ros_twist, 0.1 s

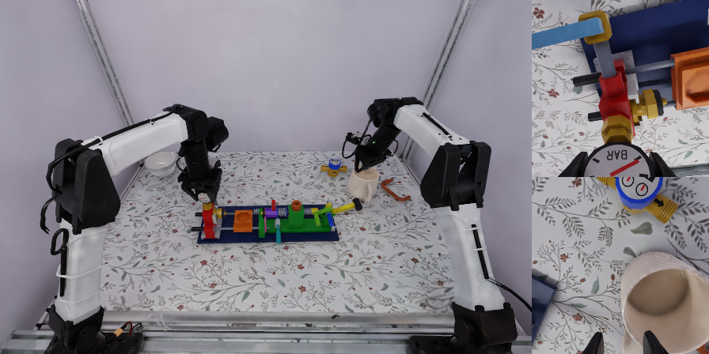R 508 -299 127, 19 20 -96, 50 -86 -8, 28. L 340 195 153, -1 0 -100, -19 -98 0, 44. Camera -173 6 660, 77 2 -64, 1 -100 -2

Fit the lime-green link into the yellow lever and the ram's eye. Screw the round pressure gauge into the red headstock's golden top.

right_twist: {linear: {x: 0.000, y: 0.000, z: 0.000}, angular: {x: 0.00, y: 0.00, z: 0.00}}
right_gripper: {position: 0.029}
left_twist: {linear: {x: -0.010, y: 0.005, z: -0.019}, angular: {x: 0.04, y: 0.10, z: -0.07}}
left_gripper: {position: 0.041}
